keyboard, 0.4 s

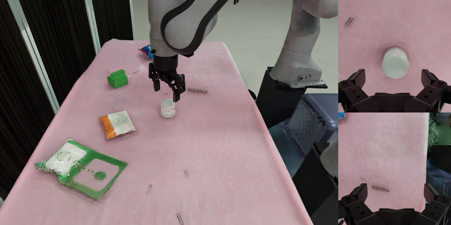R 202 196 891, -2 100 1, 100 2 -5, 85. L -9 422 609, 1 100 0, 71 -1 -71, 85. Camera 507, 0 64 77, 100 0 0

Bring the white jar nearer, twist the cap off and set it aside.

L> d5 f9 w1 x19
